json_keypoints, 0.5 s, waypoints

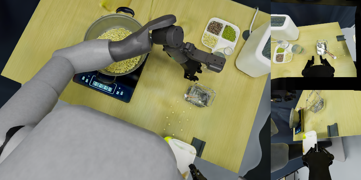R 46 -281 114, 57 60 -56, -2 -67 -74, 3. L 380 -169 179, -4 -65 -76, -100 7 -1, 25. Camera 133 -8 887, 14 6 -99, 37 -93 0
{"right": {"points": [-22.6, -352.7, 181.9, 45.8, -272.8, 123.0, 45.3, -288.5, 105.7]}, "left": {"points": [384.8, -91.4, 270.2, 357.3, -167.4, 178.6, 402.6, -170.5, 178.8]}}

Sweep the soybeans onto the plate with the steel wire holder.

{"right": {"points": [-63.5, -352.8, 137.9, 2.1, -273.7, 75.1, 1.1, -287.2, 60.3]}, "left": {"points": [381.5, -113.1, 242.1, 353.2, -188.7, 150.3, 399.8, -191.9, 150.4]}}
